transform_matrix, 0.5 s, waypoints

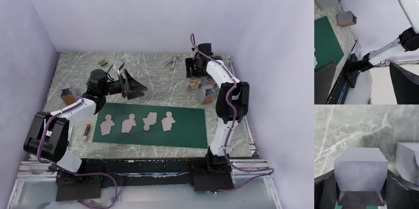R 485 -282 110, 54 7 -84, 9 -100 -2, 63. L 300 9 249, 22 -97 -7, -28 -13 95, 87. Camera -160 24 952, 48 -9 -87, -8 -100 6
right matrix: 0.834 0.093 0.545 0.485 0.064 -0.995 0.071 -0.282 0.549 -0.024 -0.836 0.110; gripper: 0.063
left matrix: 0.934 -0.280 0.224 0.300 0.193 -0.134 -0.972 0.009 0.302 0.951 -0.071 0.249; gripper: 0.087

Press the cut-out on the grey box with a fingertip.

right matrix: 0.820 0.075 0.567 0.492 0.061 -0.997 0.044 -0.286 0.568 -0.002 -0.823 0.109; gripper: 0.052
left matrix: 0.935 -0.281 0.215 0.301 0.186 -0.127 -0.974 0.008 0.301 0.951 -0.067 0.249; gripper: 0.088
